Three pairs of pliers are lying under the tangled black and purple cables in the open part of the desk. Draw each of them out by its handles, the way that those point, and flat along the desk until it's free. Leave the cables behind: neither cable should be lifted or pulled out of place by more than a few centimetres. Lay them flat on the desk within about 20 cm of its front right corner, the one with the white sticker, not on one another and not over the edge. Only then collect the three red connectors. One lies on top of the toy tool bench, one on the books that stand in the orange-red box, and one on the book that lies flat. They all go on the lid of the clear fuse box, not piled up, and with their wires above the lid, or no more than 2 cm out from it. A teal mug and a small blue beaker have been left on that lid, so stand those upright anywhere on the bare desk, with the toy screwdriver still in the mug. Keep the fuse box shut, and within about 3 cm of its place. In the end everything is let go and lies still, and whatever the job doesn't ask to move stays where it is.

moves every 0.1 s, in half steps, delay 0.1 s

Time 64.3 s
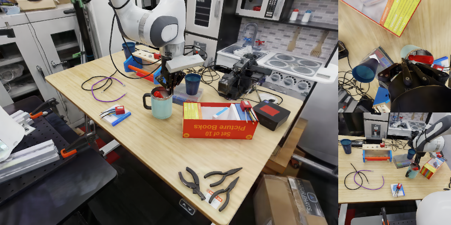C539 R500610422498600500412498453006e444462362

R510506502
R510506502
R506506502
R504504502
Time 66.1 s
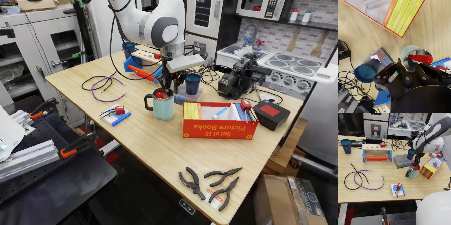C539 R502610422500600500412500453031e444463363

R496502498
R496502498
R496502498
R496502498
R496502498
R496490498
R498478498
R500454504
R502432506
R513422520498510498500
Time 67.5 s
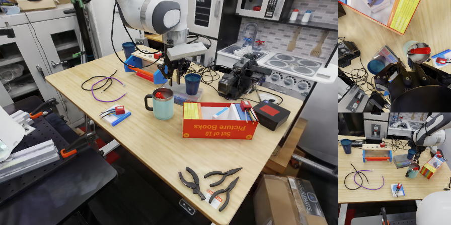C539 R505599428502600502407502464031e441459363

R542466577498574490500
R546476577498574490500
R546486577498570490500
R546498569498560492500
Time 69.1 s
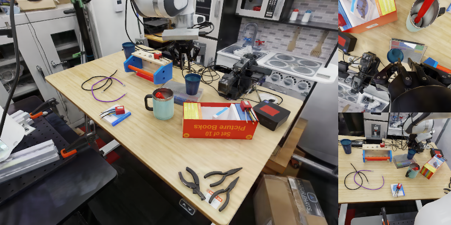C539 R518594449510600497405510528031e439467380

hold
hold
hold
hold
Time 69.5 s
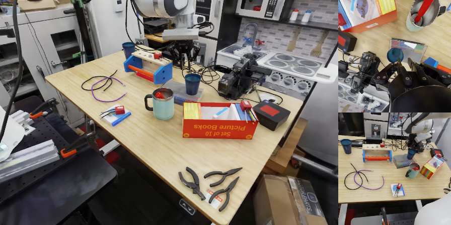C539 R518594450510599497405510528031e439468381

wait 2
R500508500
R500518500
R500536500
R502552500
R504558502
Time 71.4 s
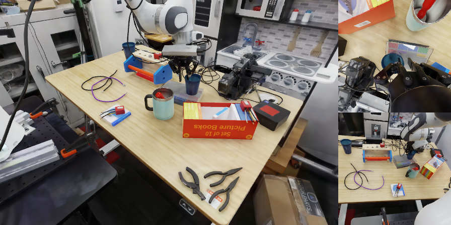C539 R517609449508600496405509530031e443476384

R506504504502498496470
R504504502502498498472
R502502500502498498482
R500500498500500500492
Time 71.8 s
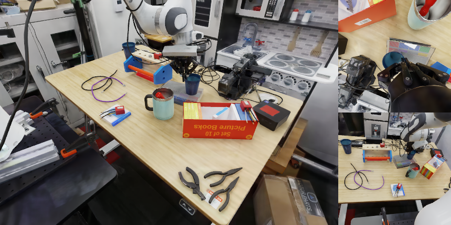C539 R518609450510599497405510529006e443477384

hold
R498500496
R498500496
R498500496
R498500496
R498500496
R498500496
R498492496
R498484496
R498472498
R496460498
R496452498
R494448498
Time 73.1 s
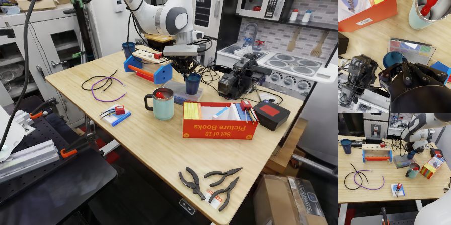C539 R519608450510599497405511529002e443476384

R490458498
R486468496
R484478496
R484484496
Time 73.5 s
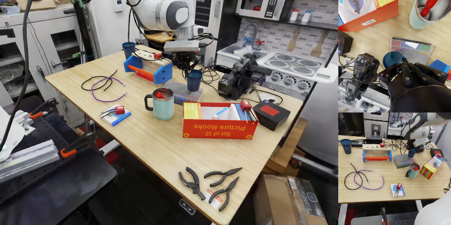C539 R520605450511599497405512529002e442474383

R484484496
R484482498
R486482498
R490486498
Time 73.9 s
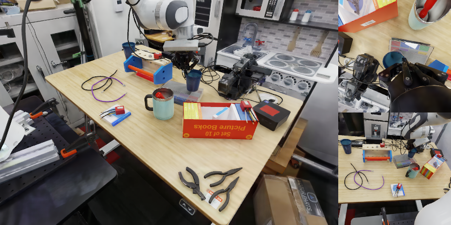C539 R519604450511599496405511529002e442474383

R494492498
hold
hold
R502504500
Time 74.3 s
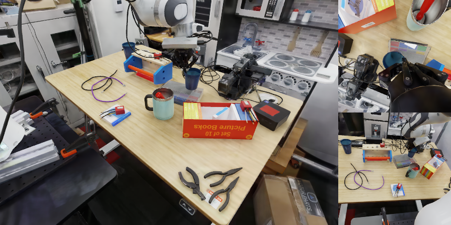C539 R518602449510599496405510530002e441472382

R502504502
R504502502
R504502504
R504502504
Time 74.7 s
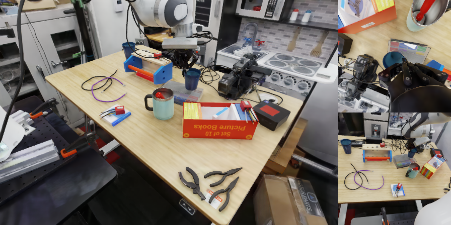C539 R518602449509600496405510529002e441472382

R504502504
R504502504
R504502504
R492502504
R482500505
R456498503
R432496502
R396488499
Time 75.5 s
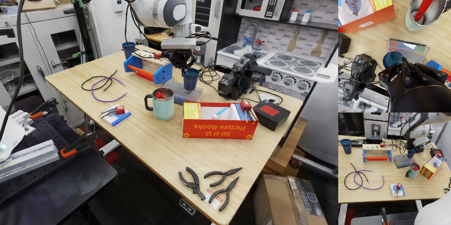C539 R515603450508600496404509528002e440471383

R370480498
R340474493
R324472489500502494498
R313476483500502494498
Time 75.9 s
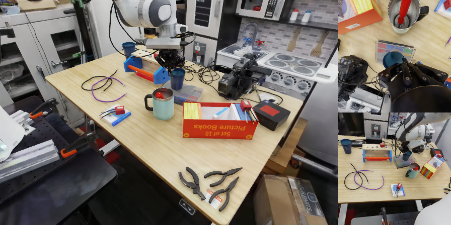C539 R497603452507600497404507527002e434464384

R313482479500504492498
R327500479500504492498
R343514481500504492498
R375530484500504494498
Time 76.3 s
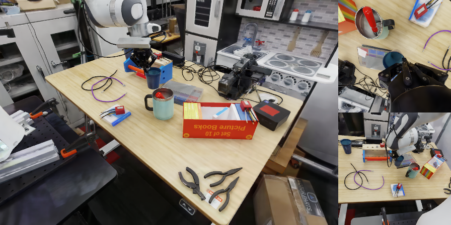C539 R470603453507600497404508527002e424456385

R404538487502504494498
R440542490502504494498
R464544493502504494498
R484544496502504494498
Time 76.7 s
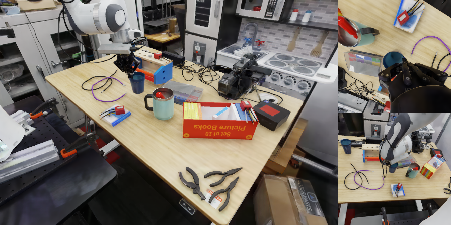C539 R454609452508600496404508527002e418455389

R494546500502504494498
R500542502504502496498
R504536506
R506530508
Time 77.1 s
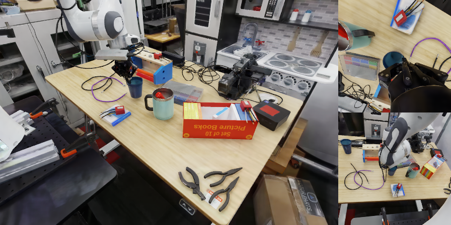C539 R451614450508600496404509528002e418457392

R508526510
R508518510502502494498
R508514512502502494498
R508510512502502494498
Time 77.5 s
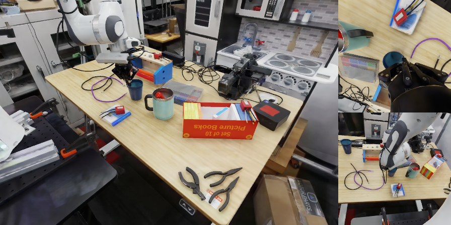C539 R451617450508600496404509527002e419459393

R508508512
R508508510
R508508508
R506508508
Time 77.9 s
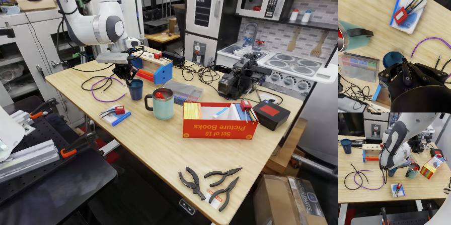C539 R452617451509600496404510528002e419459394

R502506506
R502504504
hold
hold
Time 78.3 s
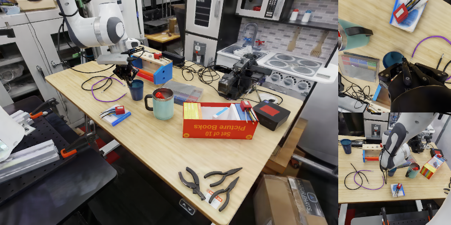C539 R452618451510599497405511528002e418460395

hold
hold
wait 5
R498498498500500500528
R498498498500500500528
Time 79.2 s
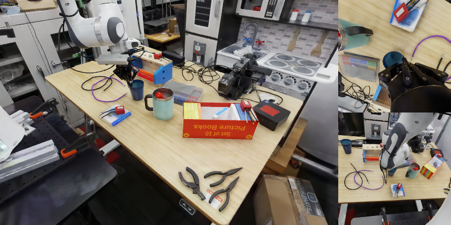C539 R452618452510599497405511528003e418460395

R498498498500500500526
R498498498500500500516
R498498498500500500507
hold
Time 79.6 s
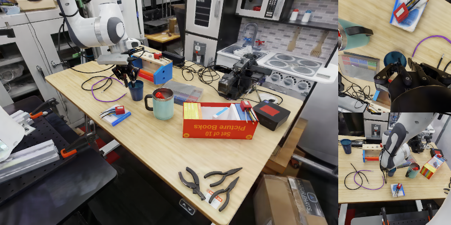C539 R452618452510599497405511528031e418460395

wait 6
R500486500
R500476500
R500456496
R498438490
R491434470498510504500
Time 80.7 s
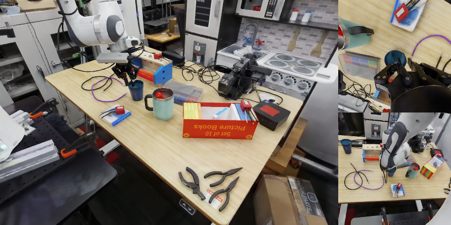C539 R453615452511599498405511529030e418458394

R489434450498520506500
R484446426498536508510
R481460413498550508510
R477476405500564510517
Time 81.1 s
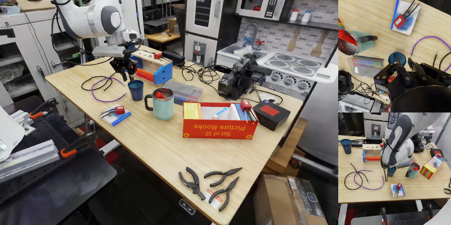C539 R452608447510599498408510538037e415452388

R475486403500572510509
R477500405504576510514
R481508411506578508507
R484518416508574508506
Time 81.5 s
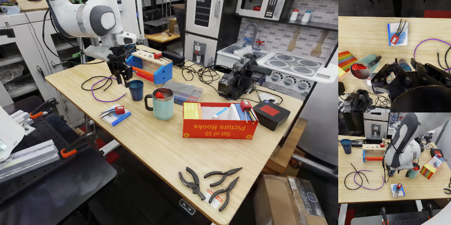C539 R449607433504600496427506568054e414447383

R486522422506568506500
R490522434506556504500
R492520442504548504500
R495518454504536502500
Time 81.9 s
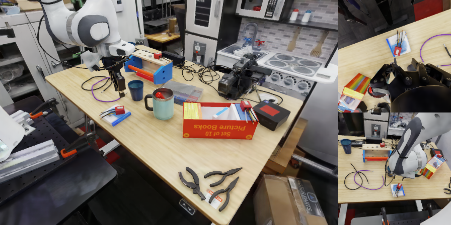C539 R447610422501600498452502588057e414447381

R497516462504528502500
R499512476502518502500
R502510488502510502500
R504508498502506502500
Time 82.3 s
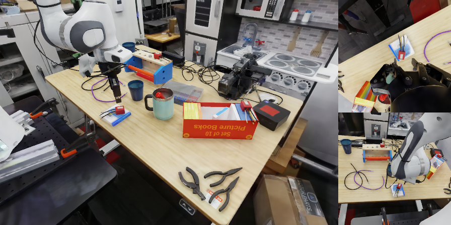C539 R445611416500600499463501593057e415447380

R506506502
R504506502
R504506502
R502506504
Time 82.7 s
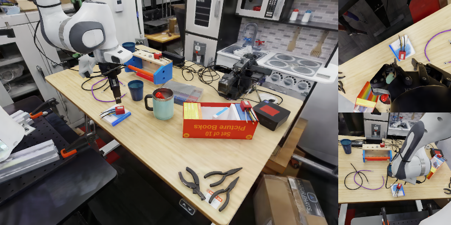C539 R446612415500600500465500594057e416447380

R502506504
R502506502
R504506502
R504504502
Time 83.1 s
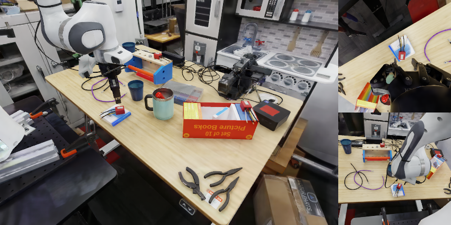C539 R445612416500600500466500594057e416447379

R504504504
R504502504
hold
hold
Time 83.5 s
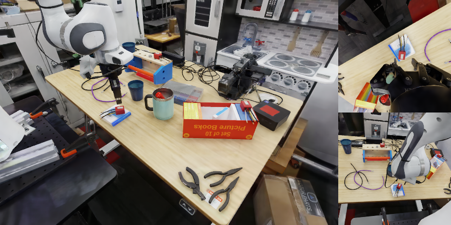C539 R446612416499600500465499594057e417447380

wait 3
R498508498498504500500
R498518498498506500500
R496534498498510500500
R496548500500512498500
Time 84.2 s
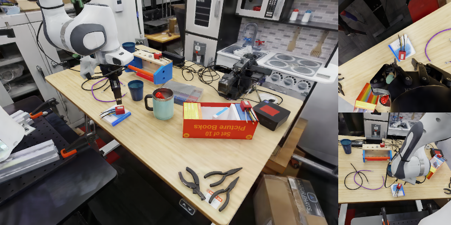C539 R446613416499600500466500594057e418448381

R498554502500512498500
R500556502498508498500
R502550502498506498500
R504544504
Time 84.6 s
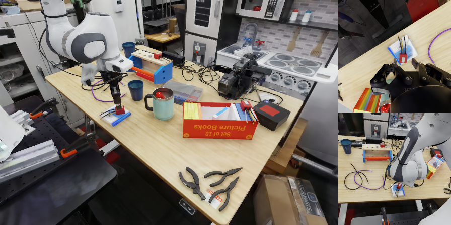C539 R445620415499600500469499595057e421453385

R504534504
R504528504
R504522504
R504516502
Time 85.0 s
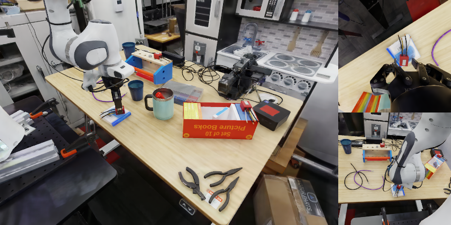C539 R445625416499600500469499595057e423458388

R504510502
R504506502
R502502502
hold
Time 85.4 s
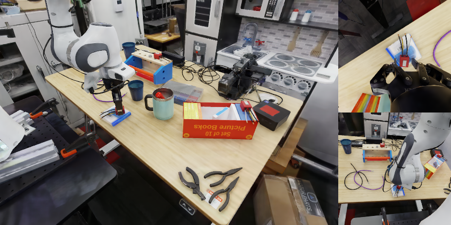C539 R445627416499600500469499595057e424459389

hold
hold
R500500500500502498460
R500500498500502500460
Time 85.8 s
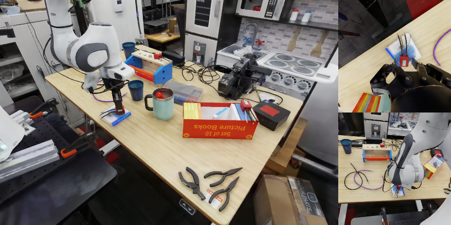C539 R445627416500600500471500596055e423459390

R500500498500500500460
R500500498500500500460
R500500498500500500467
R500500498500500500470
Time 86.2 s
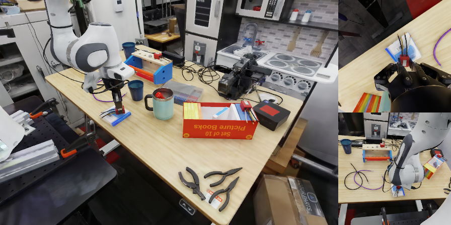C539 R446627416500600500471500596031e423459391

R500500498500500500470
R500500498500500500470
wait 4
R498490500
R498480500
R498462500
R498444500
R498436498
R496434496
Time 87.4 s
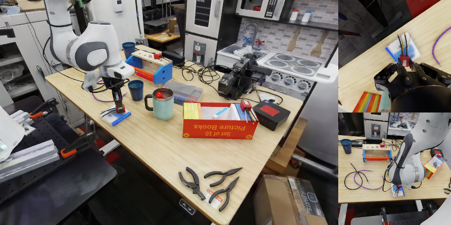C539 R446625417501600501471500596030e422458390

R494446492
R492460490
R492472490
R492478490
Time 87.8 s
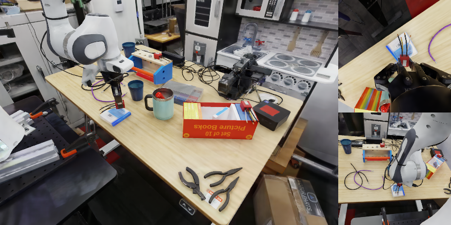C539 R446620417501600501471499596030e420454387

R494482492
R494482494
R496482496
R498486498
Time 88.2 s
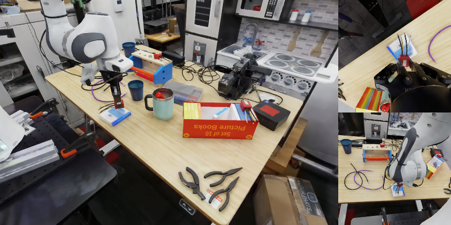C539 R446619416501600500472500596030e419453386

R498492498
hold
hold
R498504502
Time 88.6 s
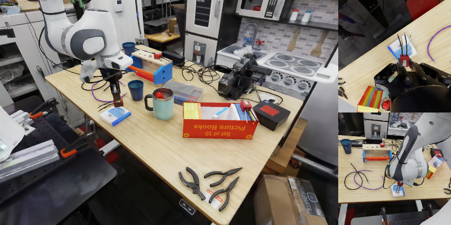C539 R446617416500600500472501596030e418451384

R500504502
R500504502
R502504502
R502504502
R502504502
R502504502
R502504502
R510498508
R518492513
R535480525500506500490
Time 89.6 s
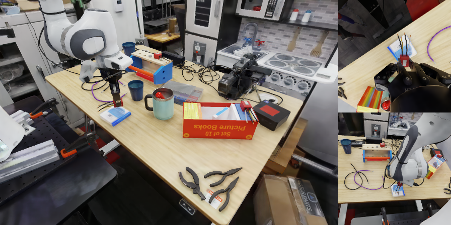C539 R446617416500600500471500596030e418451384

R549468537500510500490
R574448554500516500490
R590430567500524500490
R610418581500534502490
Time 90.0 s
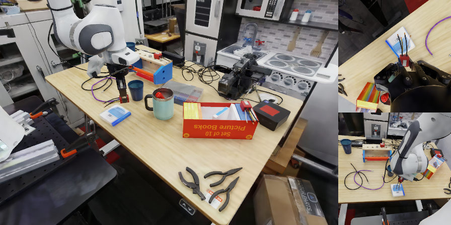C539 R453613421500600500474500597030e418450382

R623414588500540502490
R635428590500546502490
R645446590500548502490
R653482584500550502490
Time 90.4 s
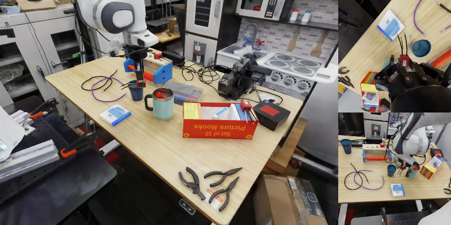C539 R472601432500600500491500600030e419449380

R659514583500548502490
R648558578500544502490
R636588576498540502490
R608604567498532502490
